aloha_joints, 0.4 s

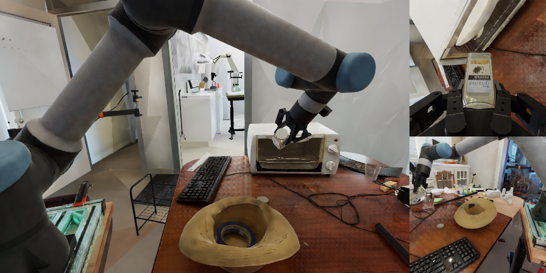R joints -182 -46 69 -101 -55 -25, 718 257 230, -16 58 -80, 29 -74 -60, 38. Camera 269 -379 455, 23 93 -28, 97 -25 -5
[-3.169, -0.804, 1.207, -1.758, -0.955, -0.445, 0.45]

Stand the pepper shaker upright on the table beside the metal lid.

[-3.180, -0.655, 1.112, -1.608, -1.145, 0.134, 0.01]
